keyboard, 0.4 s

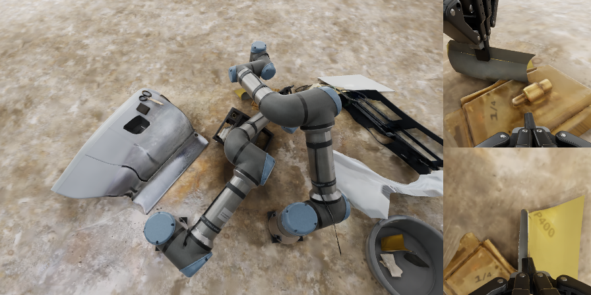R 180 988 923, 0 100 0, -39 0 92, 3. L 295 1019 881, -49 57 66, 80 -1 60, 0. Camera 1047, 0 88 47, 100 0 0

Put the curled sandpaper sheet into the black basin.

R> a6 r6 w6 x3 L> d1 f1
